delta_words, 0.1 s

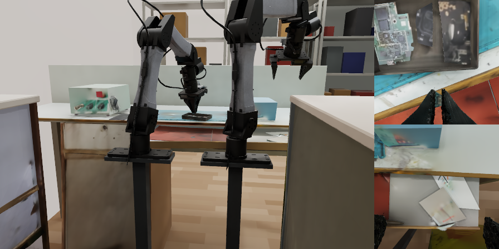R 374 45 1062, 4 88 48, 99 2 -12, 94. L 32 203 1218, 14 97 20, 87 -3 -50, 9. Camera 300, 0 21 98, 100 0 0

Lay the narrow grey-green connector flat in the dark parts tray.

R right 0 L right 8 up 13 away 24 tipaway 5 ccw 7 tipright 1 close 4
